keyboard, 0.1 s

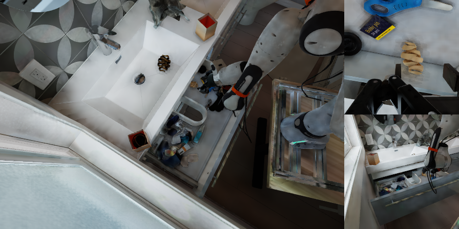R 164 929 482, -41 88 26, -35 11 -93, 64. Camera 751, -1 95 30, 100 1 0

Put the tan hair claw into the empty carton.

> x1
